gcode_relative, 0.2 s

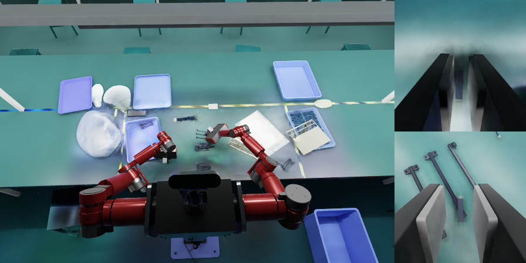R 571 -112 47, 43 47 -77, 75 -66 1, 20. L 388 179 15, -17 1 -98, 6 100 0, 11. Camera -139 6 1376, 48 -3 -88, -4 -100 1

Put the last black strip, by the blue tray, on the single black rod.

T1 G91 G1 X0.0 Y0.0 Z0.0 A0.0 B0.0 C0.0 S20.7
T2 G91 G1 X1.2 Y-0.9 Z4.1 A0.0 B0.0 C0.0 S21.0
